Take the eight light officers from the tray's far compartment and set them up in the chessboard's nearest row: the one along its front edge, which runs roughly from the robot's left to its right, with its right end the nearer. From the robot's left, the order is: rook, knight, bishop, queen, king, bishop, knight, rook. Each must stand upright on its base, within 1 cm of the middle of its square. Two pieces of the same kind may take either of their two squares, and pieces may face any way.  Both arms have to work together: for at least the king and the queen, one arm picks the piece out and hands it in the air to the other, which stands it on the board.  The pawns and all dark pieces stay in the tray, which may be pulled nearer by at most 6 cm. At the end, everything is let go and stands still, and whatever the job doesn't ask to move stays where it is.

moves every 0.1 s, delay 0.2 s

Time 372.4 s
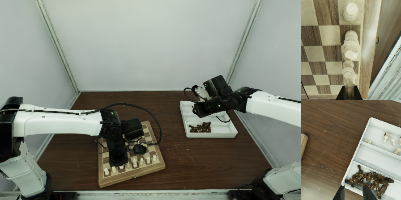C538 R555615377474577558592500540026 L469641324501600500529499404011

L497511497
L496509497
L496508497
L495508497
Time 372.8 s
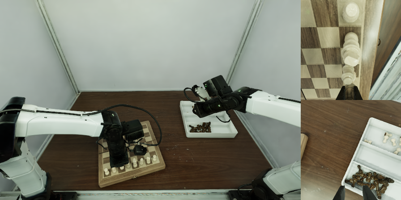C538 R555615377474577558592500540026 L469643324501600500529499404011

L495508497
L496506497
L498503499
hold
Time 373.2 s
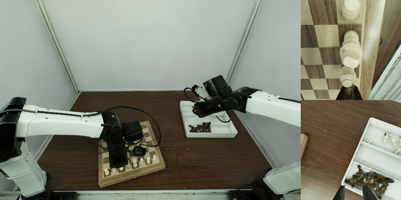C538 R555615377474577558592500540026 L468644323500600500529500404011

hold
hold
hold
hold
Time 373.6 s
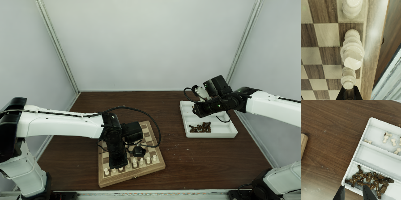C538 R555615377474578558592500540026 L467645324500600500529500404011

L500500499500500500514
L500500499500500500511
L500500499500500500508
hold
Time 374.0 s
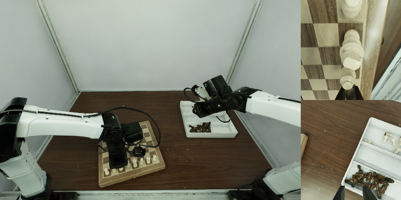C538 R555615377474578558592500540026 L468645323500600500529500404017

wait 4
L500498500
L500497500
L500490500
L500483500
L500470501
L502458501
L498449506502498496500
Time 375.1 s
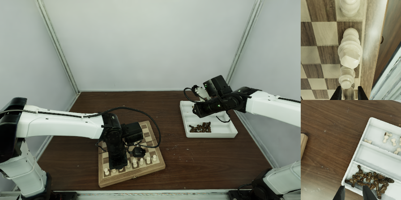C538 R555615377474578558592500540026 L467644323499600500529500404022

L491446509503497495500
L478452517505494492500
L471459525507492489500
L470469527507492490500
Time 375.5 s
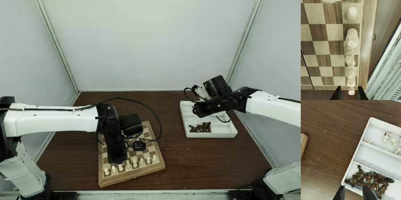C538 R555615377474578558592500540026 L468633324502600502530501405022

L468480527507493490500
L469488528508494489500
L470492529508494488500
L473489533510494485500
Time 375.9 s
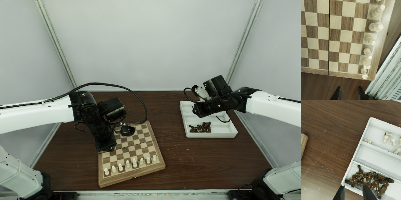C538 R555615377474578558592500540026 L458624332512599509541503409022

L477485535511495483500
L480487533510496484500
L480486533511496483500
L481486533511496483500
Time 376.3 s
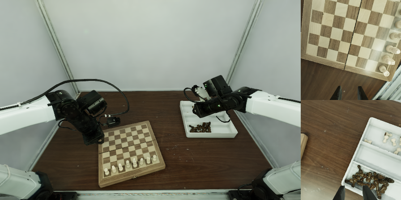C538 R555615377474578558592500540026 L446623341520596519553506415022

L481486532511497483500
L481484534512497482500
L481483535513497482500
L483483534513498482500
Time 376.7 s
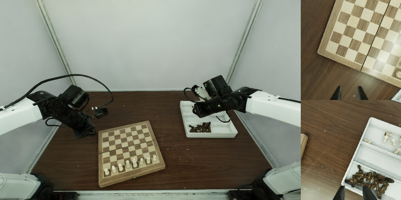C538 R555615377474578558592500540026 L436622350529591529563505422022

L483482534515498482528
L485483533515499483528
L486484531515499485518
L491483527514501487500
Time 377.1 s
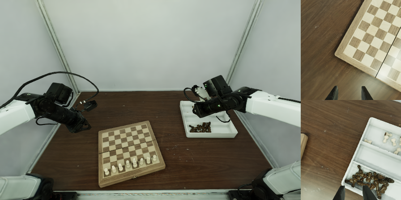C538 R555615377474578558592500540026 L427621358537584539572501430039

L495486523512502489500
L496489520511502490500
L496492518509502491500
L496493516508502492500
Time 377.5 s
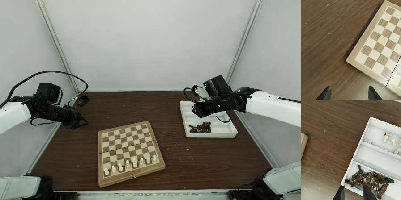C538 R555615377474578558592500540026 L422619365542577548575499434048

L497492515508502493500
L498492514508502494500
L498492513508502495500
L498493512507502495500
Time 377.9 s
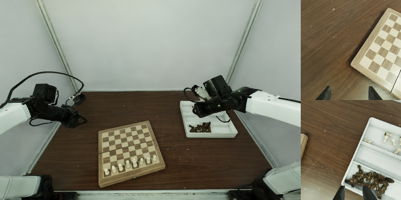C538 R555615377474578558592500540026 L419619368545573551577497436048

L498494512507502495500
L499494510506503496500
L501493508506503496500
L502492507506503497500
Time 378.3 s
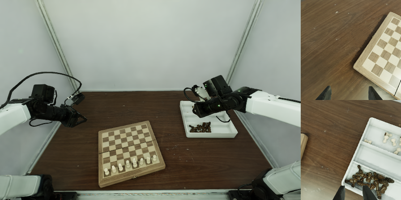C538 R555615377474578558592500540026 L418620369546571553578496437048

L502492506506503497500
L501492505505503498500
L501492505505503498500
L501493505504503498500
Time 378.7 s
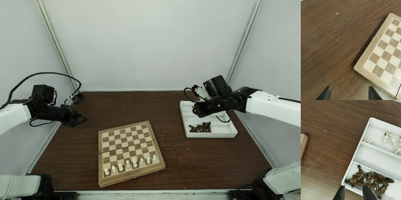C538 R555615377474578558592500540026 L418620370547570554578496437048

L501494504504502499500
L501496503
L501497502
hold
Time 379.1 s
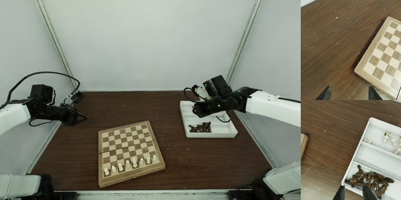C538 R555615377474578558592500540026 L418618371550567555576497435048

hold
hold
hold
hold
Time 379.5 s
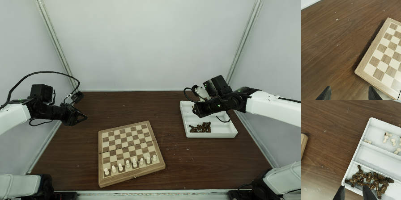C538 R555615377474578558592500540026 L418618371550566556576497435048

hold
hold
hold
hold
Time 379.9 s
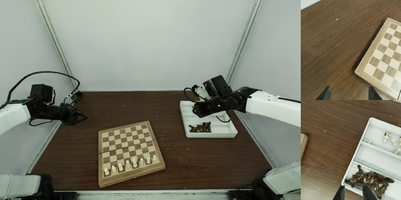C538 R555615377474578558592500540026 L418618371550566556576497435048

hold
hold
hold
hold
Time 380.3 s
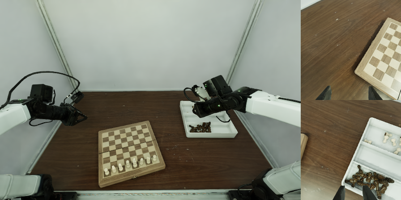C538 R555615377474578558592500540026 L418618371550566556576497435048

done
